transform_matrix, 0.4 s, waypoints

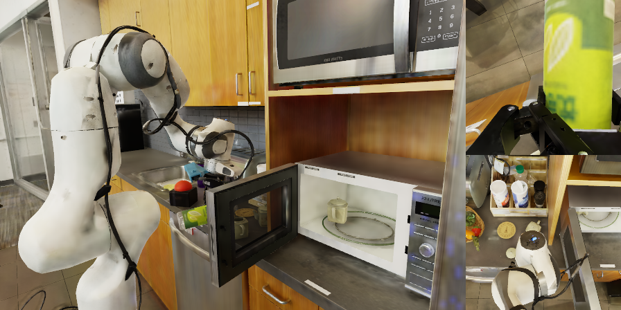R 448 160 97, -14 15 -98, 55 83 5, 61. Camera -231 -559 504, 74 65 -19, 65 -76 -4
matrix: -0.823 0.552 -0.136 0.448 0.535 0.832 0.147 0.160 0.194 0.048 -0.980 0.097; gripper: 0.061

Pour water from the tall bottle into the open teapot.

matrix: -0.752 0.538 -0.381 0.447 0.481 0.843 0.240 0.160 0.450 -0.002 -0.893 0.113; gripper: 0.021
